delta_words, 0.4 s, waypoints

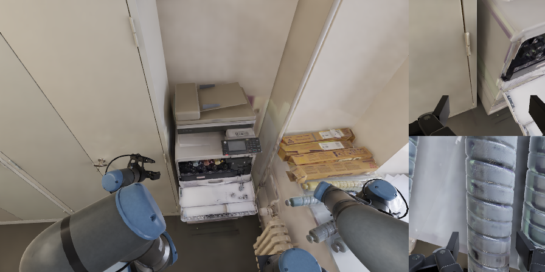R 629 921 328, 0 100 0, 38 0 -92, 65. L -281 850 561, 21 74 63, 95 0 -31, 87. Camera 983, 0 72 69, 100 0 0

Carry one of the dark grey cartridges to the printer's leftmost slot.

R left 1 down 14 away 3 tipaway 0 open 1 L right 0 tipaway 0
